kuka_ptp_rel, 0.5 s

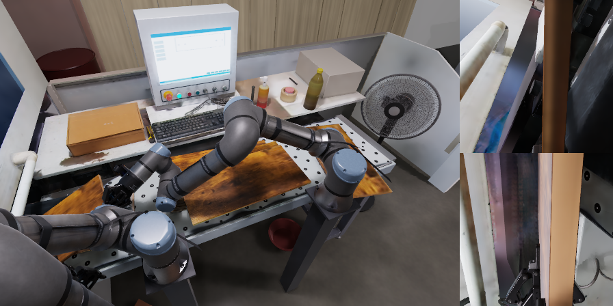R joints -18 -156 -66 16 131 80, 233 524 208, -43 84 -34, 2 -36 -93, 14. L joints 52 -124 -148 -78 31 239, 141 701 138, 93 36 -9, 6 -38 -92, 14. Camera -390 272 978, 67 -27 -70, -37 -93 0

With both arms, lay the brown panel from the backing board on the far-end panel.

R: PTP_REL {A1 -1.76, A2 3.03, A3 -3.79, A4 1.49, A5 -0.97, A6 2.22}
R: GRIP(0.4)
L: PTP_REL {A1 -4.87, A2 6.37, A3 -2.82, A4 -0.82, A5 -1.43, A6 -2.13}
L: GRIP(0.0)
